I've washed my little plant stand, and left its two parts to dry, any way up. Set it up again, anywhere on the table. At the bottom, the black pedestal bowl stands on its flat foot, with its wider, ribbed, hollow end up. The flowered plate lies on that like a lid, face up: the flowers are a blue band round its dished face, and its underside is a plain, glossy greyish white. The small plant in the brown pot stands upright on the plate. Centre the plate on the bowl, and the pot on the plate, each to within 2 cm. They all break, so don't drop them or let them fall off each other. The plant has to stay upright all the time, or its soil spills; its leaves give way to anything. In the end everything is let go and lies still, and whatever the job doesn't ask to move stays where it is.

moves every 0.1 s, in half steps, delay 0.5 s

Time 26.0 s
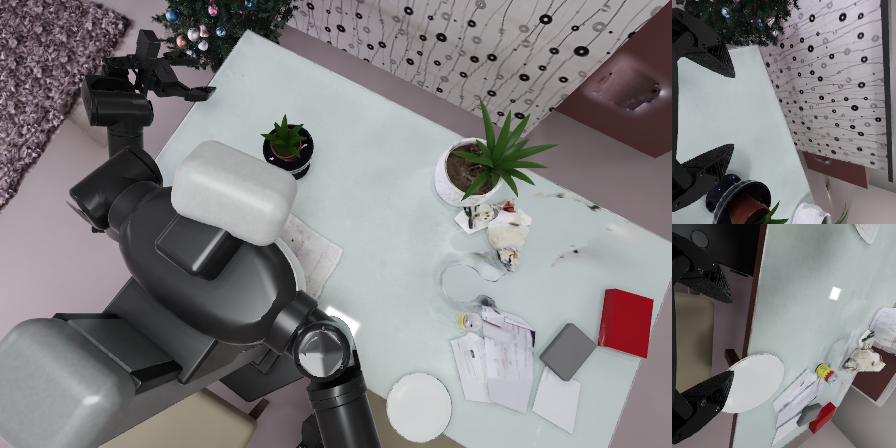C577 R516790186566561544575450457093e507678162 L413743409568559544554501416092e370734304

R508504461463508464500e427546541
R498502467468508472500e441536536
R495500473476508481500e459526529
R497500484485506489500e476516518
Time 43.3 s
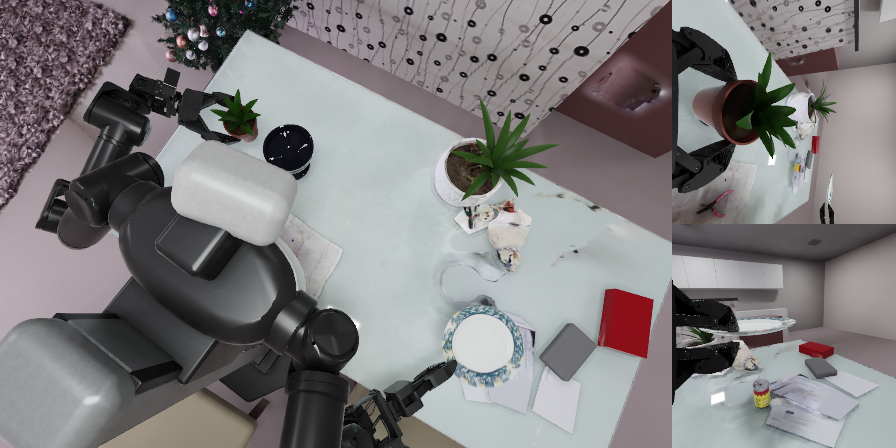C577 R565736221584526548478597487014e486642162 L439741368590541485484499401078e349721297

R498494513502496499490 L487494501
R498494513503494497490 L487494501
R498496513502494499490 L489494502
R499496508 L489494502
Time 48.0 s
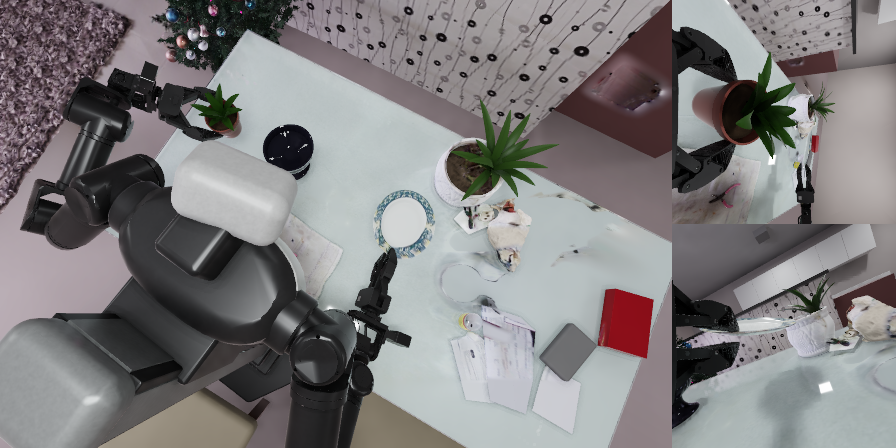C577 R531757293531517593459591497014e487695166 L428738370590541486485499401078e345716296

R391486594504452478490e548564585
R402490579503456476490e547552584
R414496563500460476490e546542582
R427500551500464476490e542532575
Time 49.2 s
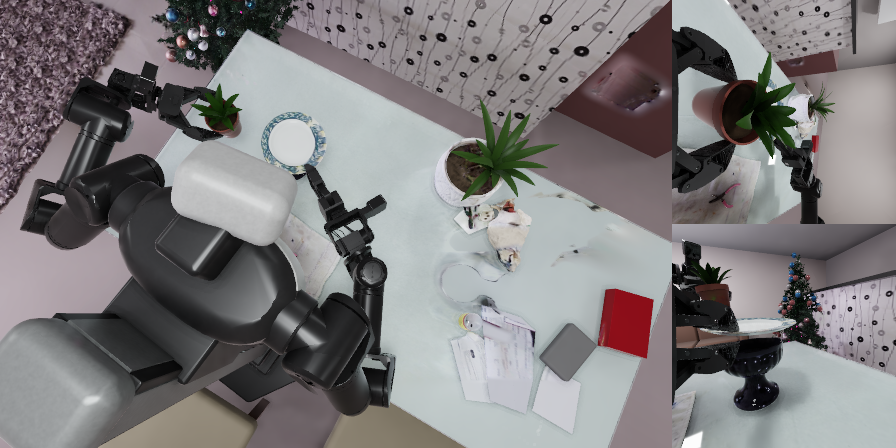C577 R477757346452522585508598479014e510733208 L428738370590541486485499401078e345716296

R495498497
R493498498
R496498498
hold
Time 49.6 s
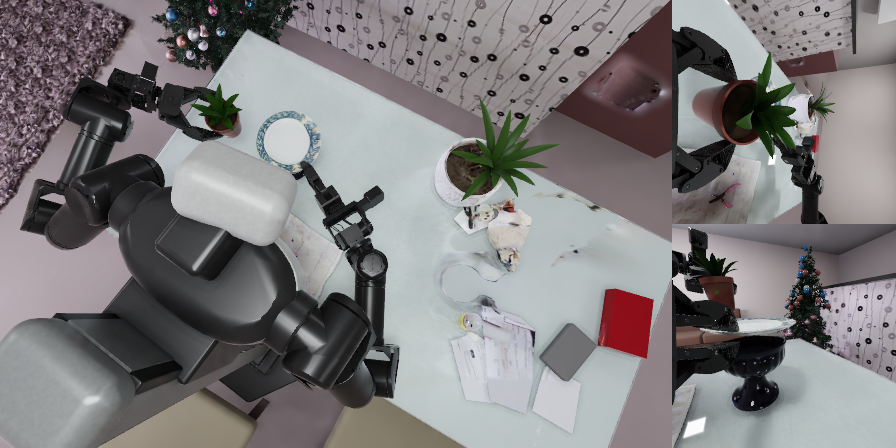C577 R474758349448525582516597480014e513733213 L428738370590541486485499401078e345716296

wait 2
R498510501
R497522500
R499534498
R499528498
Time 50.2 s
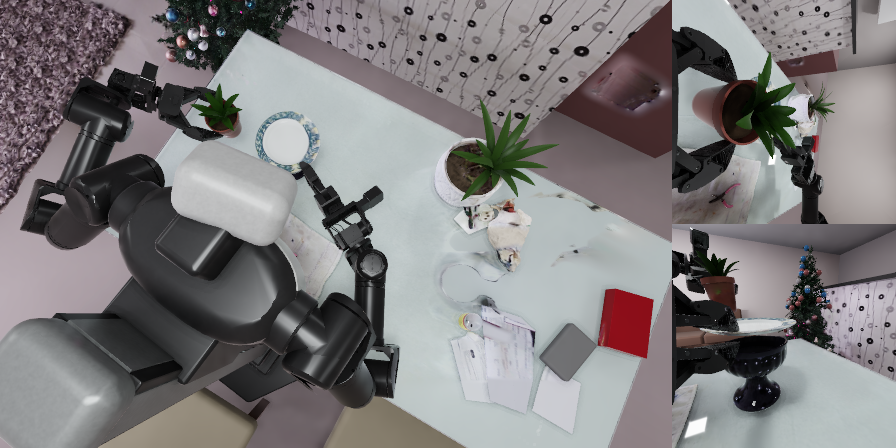C577 R473758348448525582515597480014e513733213 L428738370590541486485499401078e345716296

R500524500
R500518500
R498516501
R498508501497500500517
R500506500497500500517
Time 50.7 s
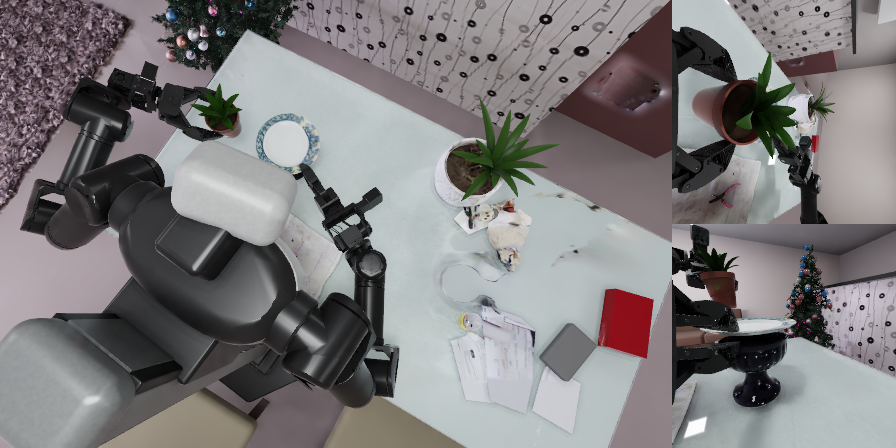C577 R473761348448525582515597481014e513734213 L428738370590541486485499401078e345716296

R500506500499500498514
R502508499499500498506
R502508499
R502508499
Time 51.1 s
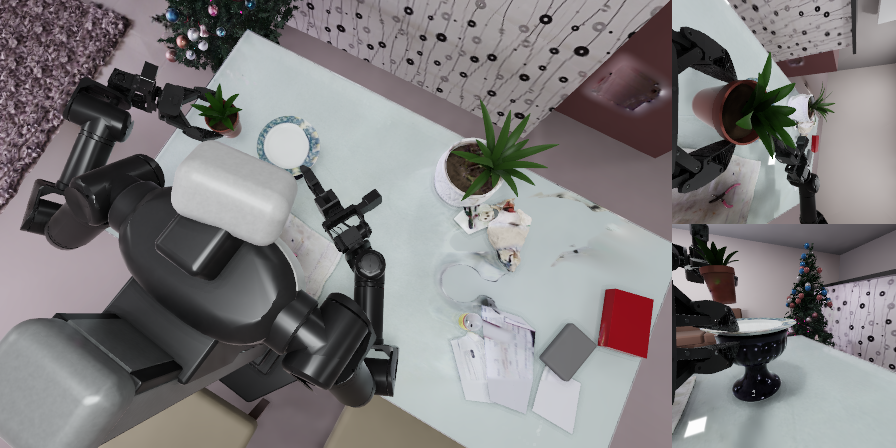C577 R473764348448524582515597481014e513734213 L428738370590541486485499401078e345716296

R502508499
R502506499
R505502490500500500505
R510498484500500500505
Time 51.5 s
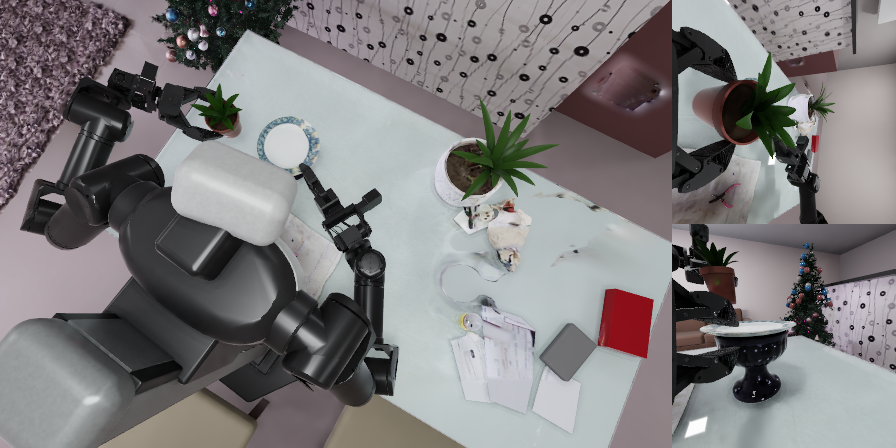C577 R473764348447525581515597480030e513734213 L428738370590541486485499401078e345716296

R517494477500500500509
R519490476500500500507
R519492476500500500505
R516492475
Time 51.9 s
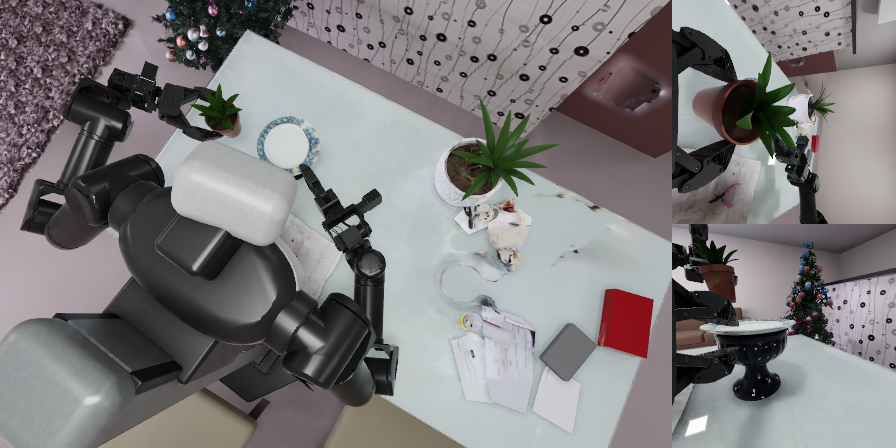C577 R473764348447525581515597480030e513734213 L428738370590541486485499401078e345716296

R512494484
R511492482
R514488480
R517488477
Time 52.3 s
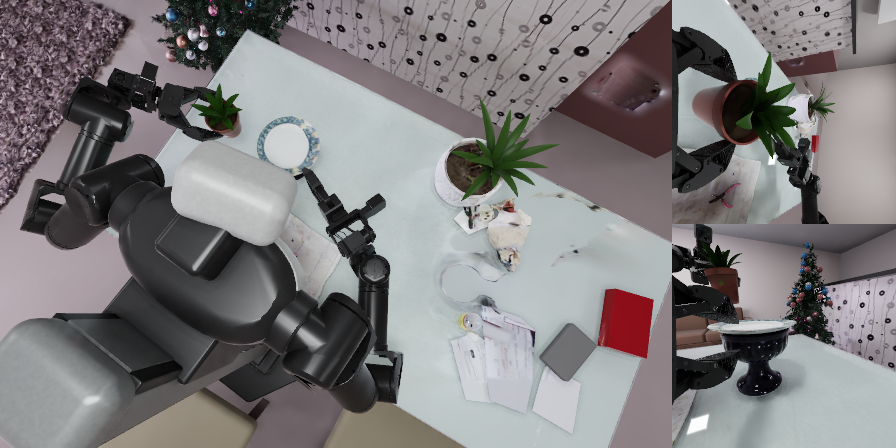C577 R476763344447525581516597480039e515732210 L428738370590541486485499401078e345716296

R517488477
R513492481
R511488482
R513480481
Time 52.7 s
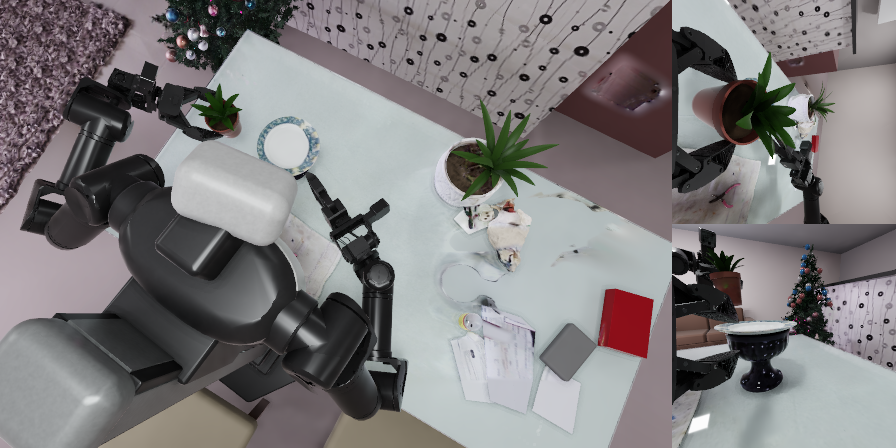C577 R478762340447525581516597480040e516730206 L428738370590541486485499401078e345716296

R514478480
R511482482
R508480488
R506474492
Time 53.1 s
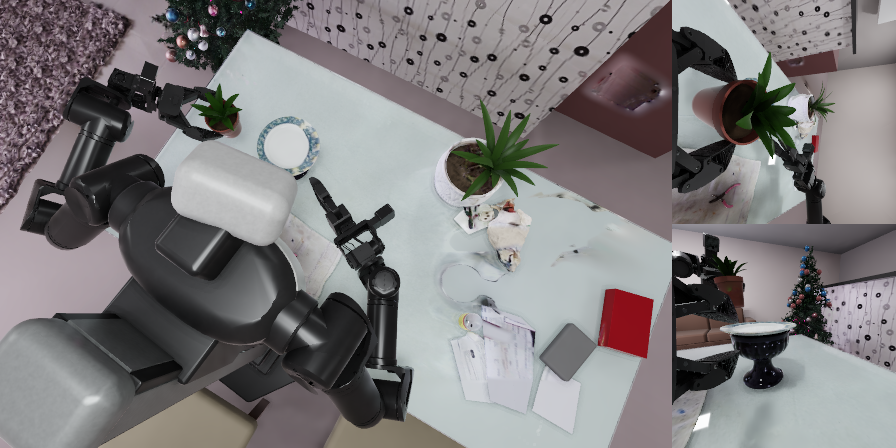C577 R481760336447525581516597480040e518728202 L428738370590541486485499401078e345716296

R506470492
R506472492
R505486496
R503496500
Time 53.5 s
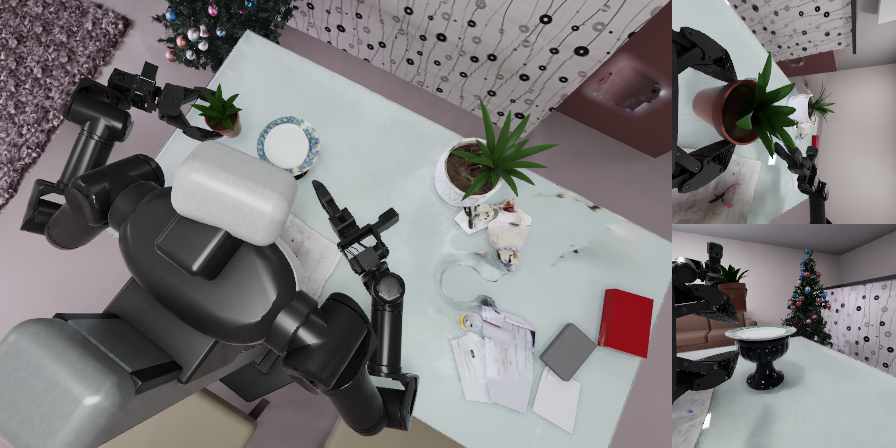C577 R483756333447525581515597480040e520725199 L428738370590541486485499401078e345716296

hold
hold
L518504500e504504505
L568510499e515516517
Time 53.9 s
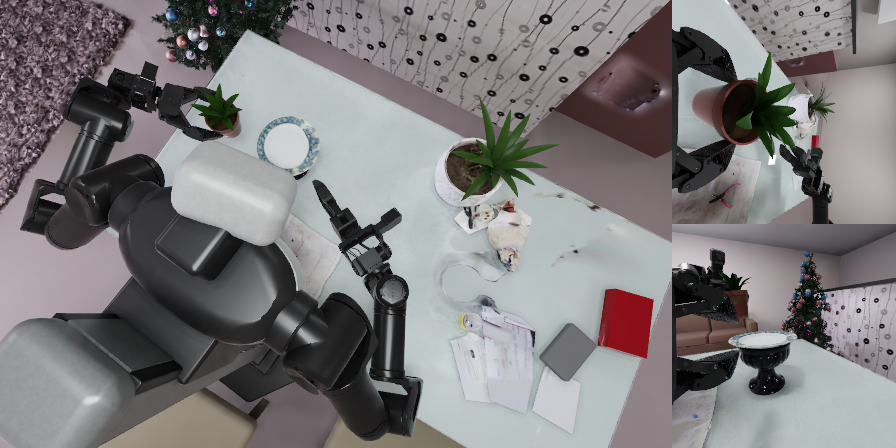C577 R484751332447525581515597480040e521724197 L428738370590541486485499401078e345716296

L625516491497500497490e528528534
L660514476e535532546
L660514463502504499490e537530548
L634506459503506500490e534526542
L587500466e525516529
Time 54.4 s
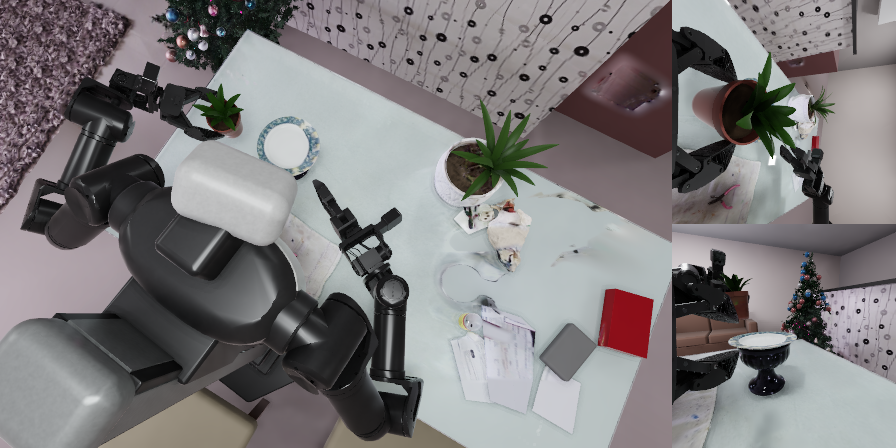C577 R484751332447525581515597480040e521723197 L431739370590541486486499401078e346717297

L538496483e512506514
L509498495
hold
hold
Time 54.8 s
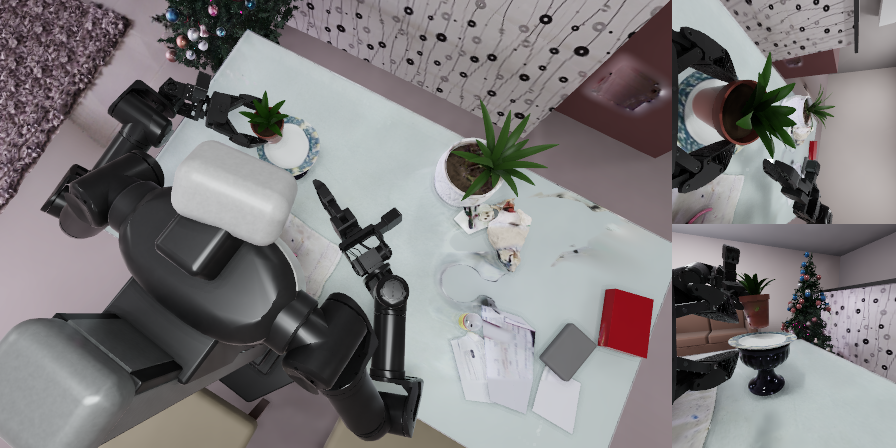C577 R484751332447525581515597480040e521723197 L460743366590541487486499401078e351722305

hold
L501524502
L500548500
L499548498
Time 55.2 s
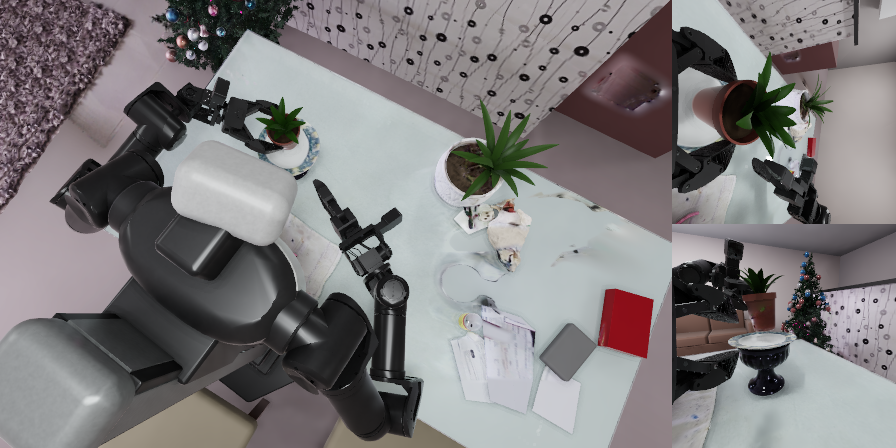C577 R484751332447525581515597480040e521723197 L467742363590540485484499401078e354724308

L499532496
L502518499
L502516499
L502508499500500500515
L500506497500500500515
L500506497500500500513
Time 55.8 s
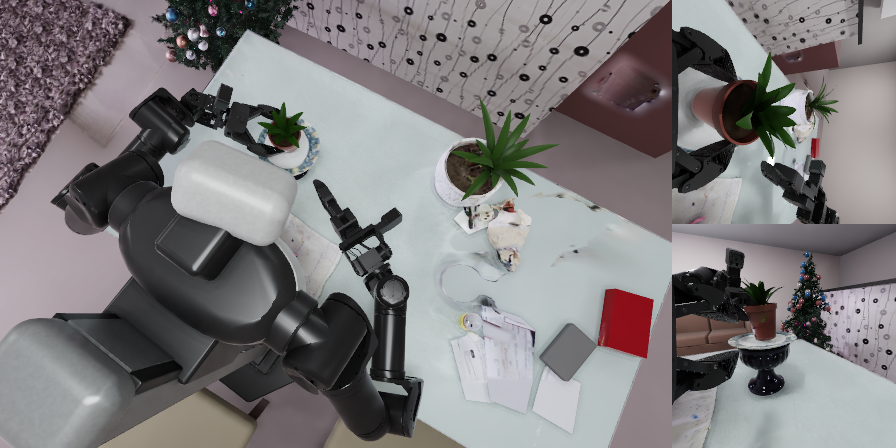C577 R484751332447525581515597480040e521723197 L467749363590541485484500401078e354724306

L500504497498500501507
L499506498
L500504500
hold
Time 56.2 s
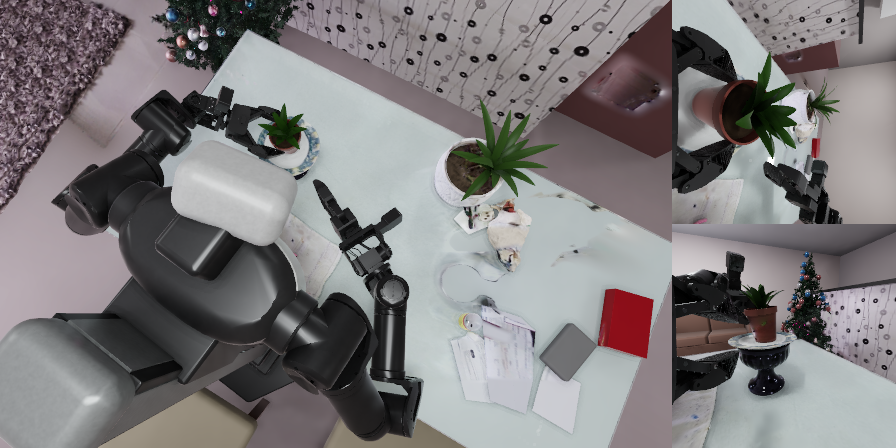C577 R484751332447525581515597480040e521723197 L467751363590541485484500401081e354724306

hold
L489496502
L479492503
L456480507
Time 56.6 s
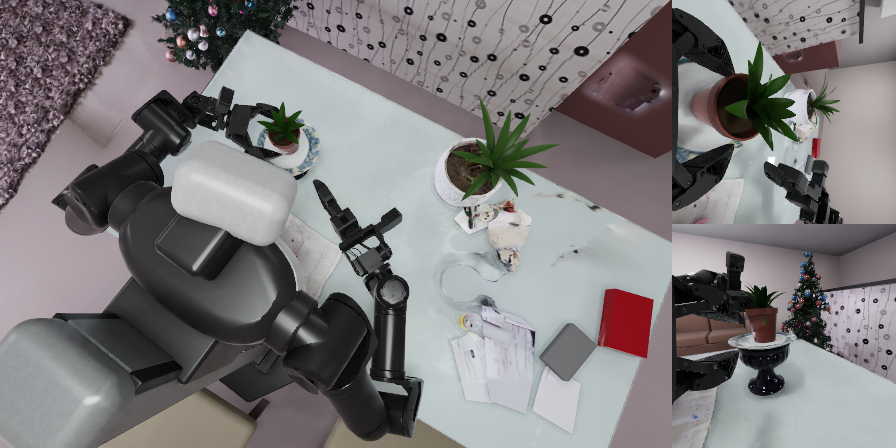C577 R484751332447525581515597480040e521723197 L467751363590541485484500401092e354724306

L438472512
L442476513
L434466513
L418452513
L428440518
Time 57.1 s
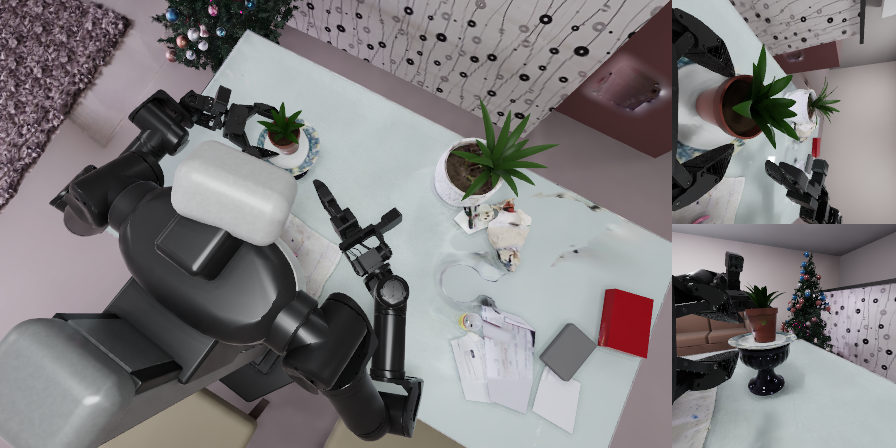C577 R484751332447525581515597480040e521723197 L464750363590541485484499401092e353723305

L444434515
L471458507
L490488506
hold
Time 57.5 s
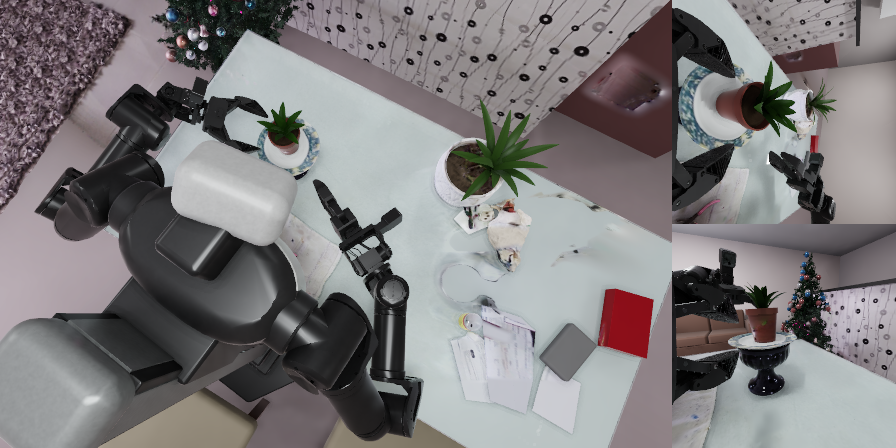C577 R484751332447525581515597480040e521723197 L452744365590540484483499401092e348720302

hold
hold
hold
hold
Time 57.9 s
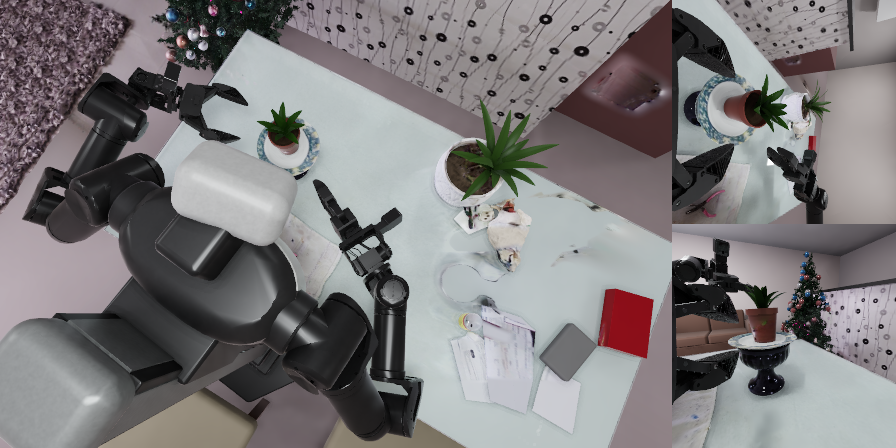C577 R484751332447525581515597480040e521723197 L443734367590541485484500401092e345716301

hold
hold
hold
hold
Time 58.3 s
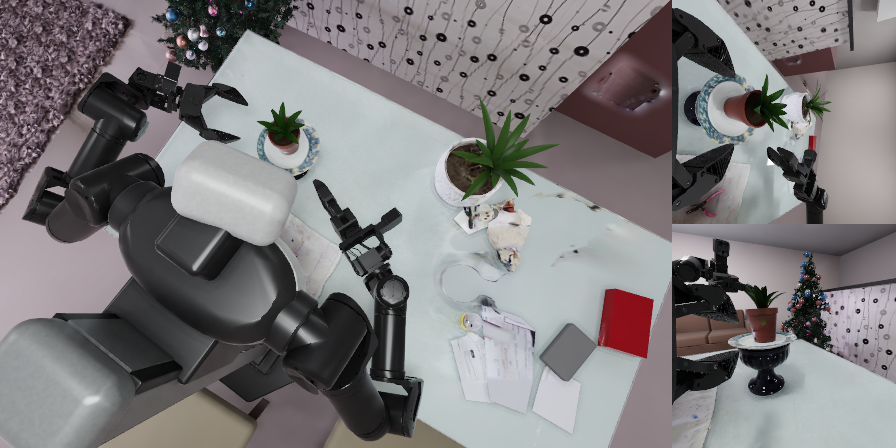C577 R484751332447525581515597480040e521723197 L443734367590541485484500401092e345716301

hold
hold
hold
hold
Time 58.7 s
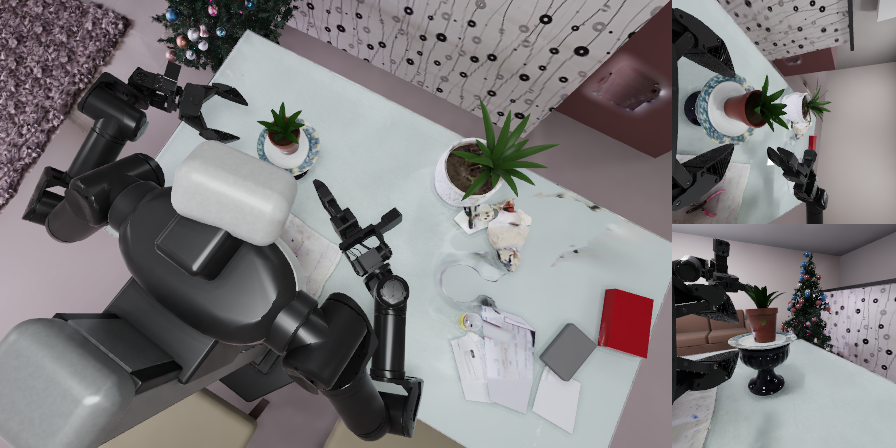C577 R484751332447525581515597480040e521723197 L443734367590541485484500401092e345716301

done
